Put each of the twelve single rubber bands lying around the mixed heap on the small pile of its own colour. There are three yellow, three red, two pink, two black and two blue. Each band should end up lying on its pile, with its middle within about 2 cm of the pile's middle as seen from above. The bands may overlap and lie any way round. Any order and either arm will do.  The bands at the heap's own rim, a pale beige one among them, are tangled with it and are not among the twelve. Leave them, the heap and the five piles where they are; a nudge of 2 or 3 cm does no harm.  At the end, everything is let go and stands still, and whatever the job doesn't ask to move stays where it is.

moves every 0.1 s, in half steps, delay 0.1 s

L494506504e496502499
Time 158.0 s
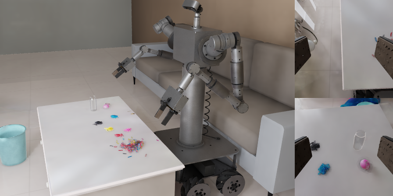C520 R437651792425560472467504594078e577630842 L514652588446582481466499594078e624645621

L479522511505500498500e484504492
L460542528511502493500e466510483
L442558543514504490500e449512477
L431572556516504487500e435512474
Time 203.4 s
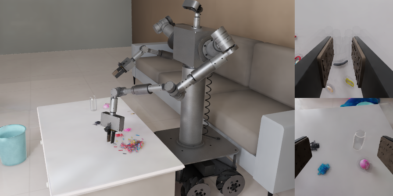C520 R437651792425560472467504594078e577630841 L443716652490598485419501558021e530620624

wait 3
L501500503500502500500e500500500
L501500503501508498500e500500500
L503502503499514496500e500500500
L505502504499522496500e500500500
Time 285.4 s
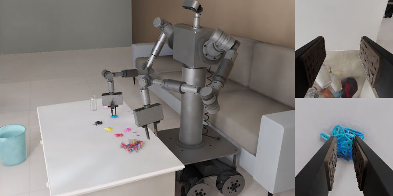C520 R437718761505600508400506495017e503647812 L506686610516599495591487540040e564607558

R500488500
hold
hold
hold
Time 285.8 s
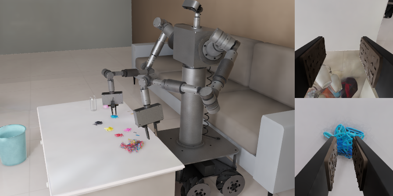C520 R438716761505600508400506495017e504647811 L506686610516599495591487540040e564607558

R514502467498488499500e502500484
R553510389493458495500e511500447
R604510302489424496500e522496404
R646498251487402500500e535490381
R666484254489396502500e540482378
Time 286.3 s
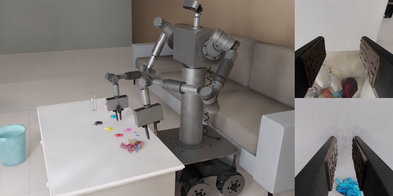C520 R452717733504600505410506456017e506646800 L506686610516599495591487540040e564607558

R653476300490410505500e539480399
R602480377492442505500e529486438
R543492452497478503500e513494475
R507498492
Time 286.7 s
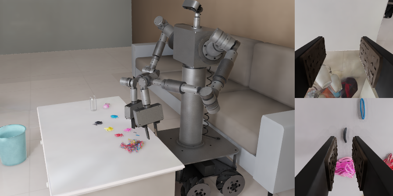C520 R478713698500600500446500416017e513643782 L506686610516599495591487540040e564607558

hold
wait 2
R498510499
R499520497
R499524497
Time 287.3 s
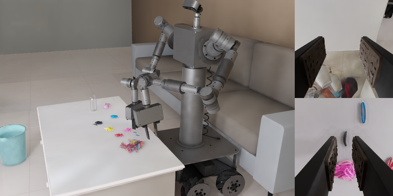C520 R478715698500600500447500415017e513643782 L506686610516599495591487540040e564607558

R498524499
R498522499e484498503
R500522500e482498504
R497520501
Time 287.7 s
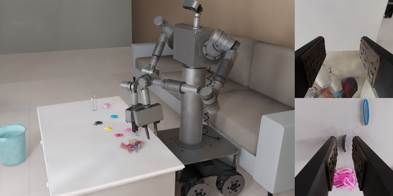C520 R478720697500600500446500416017e512643782 L506686610516599495591487540040e564607558

R500516500
R500512500
R500508500
R500502500
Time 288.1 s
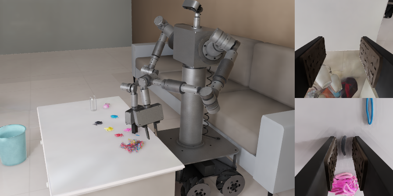C520 R478722697500600500446500416017e511643782 L506686610516599495591487540040e564607558

R499498497
R498498499501500498488e487498502
R500500500501500498488e487498502
hold
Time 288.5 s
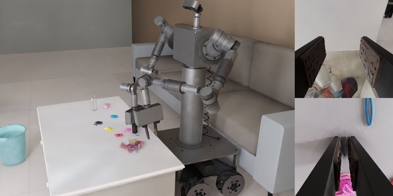C520 R478722697501600500446500416006e510642782 L506686610516599495591487540040e564607558

hold
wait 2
R500490500
R500478500
R500476500
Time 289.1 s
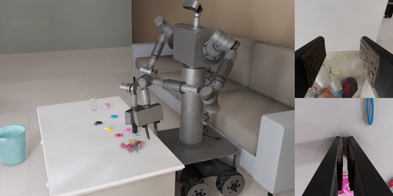C520 R478721697501600501446501416004e509642782 L506686610516599495591487540040e564607558

R500476500
R500476500
R500476500
R500476500
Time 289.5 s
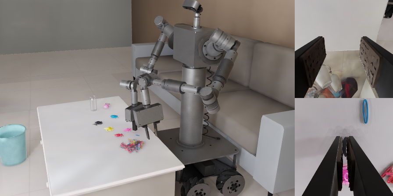C520 R478717697501600501447501415004e509642782 L506686610516599495591487540040e564607558

R500476500e485498505
R500476500e485498505
R497476501
R500486500
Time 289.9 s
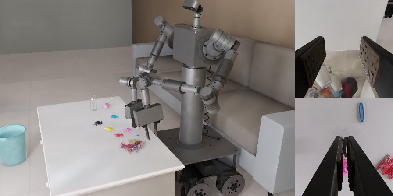C520 R478712698501600501446501416004e507642783 L506686610516599495591487540040e564607558

R500496500
hold
hold
R460508517501508503500e485498507
R357526565503528503500e448492526
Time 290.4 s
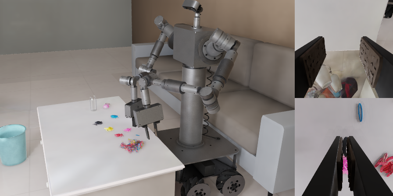C520 R477710698501600501446501416004e505642784 L506686610516599495591487540040e564607558

R249536624504550506500e406482547
R201524666501562509500e386470561
R324504604500538506500e433480539
R360494594500530506500e445480533
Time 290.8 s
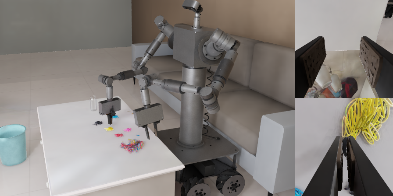C520 R431716722497600503421499438004e489638791 L506686610516599495591487540040e564607558

R378492583498528506500e451480529
R424492556499516504500e472488519
R488500509
hold
